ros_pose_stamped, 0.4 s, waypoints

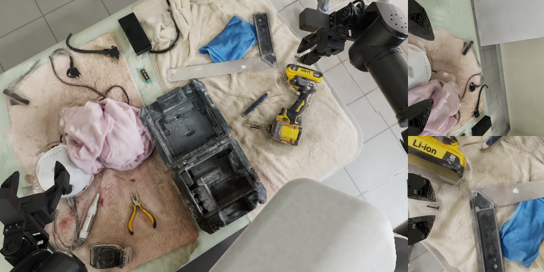R 432 -448 12, 20 28 -94, 83 -56 1, 22. L 494 325 170, 80 -24 -55, -29 -96 1, 92. Camera 196 35 1076, 16 -10 -98, -52 -86 0
right_pose: {position: {x: 0.4324, y: -0.4481, z: 0.0123}, orientation: {x: -0.870, y: -0.460, z: -0.158, w: 0.076}}
right_gripper: {position: 0.0221}
left_pose: {position: {x: 0.4943, y: 0.3248, z: 0.1697}, orientation: {x: 0.872, y: -0.126, z: 0.468, w: 0.071}}
left_gripper: {position: 0.0924}

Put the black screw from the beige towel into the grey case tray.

right_pose: {position: {x: 0.4306, y: -0.4471, z: 0.0095}, orientation: {x: -0.871, y: -0.460, z: -0.155, w: 0.078}}
right_gripper: {position: 0.0000}
